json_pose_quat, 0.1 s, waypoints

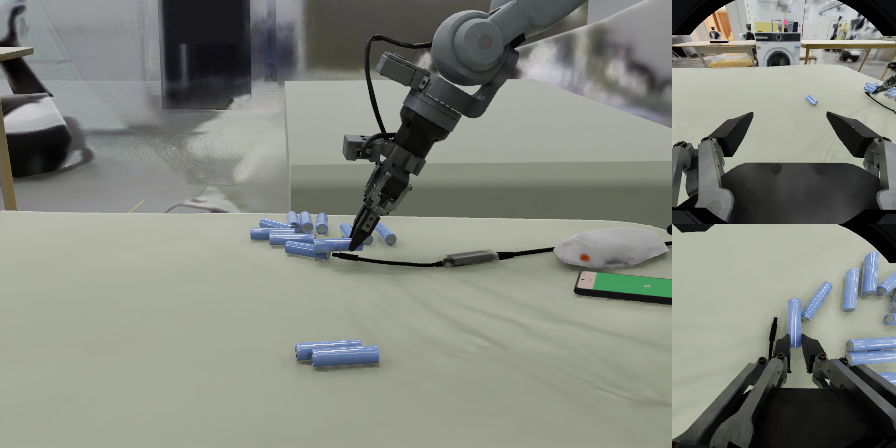R 681 -290 29, 49 7 -87, 15 -99 0, 18. L 415 207 170, 95 -15 -27, -15 -99 2, 98. Camera 627 888 364, 6 -97 -25, -100 -7 0
{"right": {"position": [0.681, -0.290, 0.029], "rotation": [0.017, -0.964, -0.071, -0.257], "gripper": 0.018}, "left": {"position": [0.415, 0.207, 0.170], "rotation": [0.055, 0.794, -0.052, 0.603], "gripper": 0.098}}

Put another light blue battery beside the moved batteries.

{"right": {"position": [0.665, -0.232, 0.065], "rotation": [0.018, -0.963, -0.076, -0.259], "gripper": 0.011}}
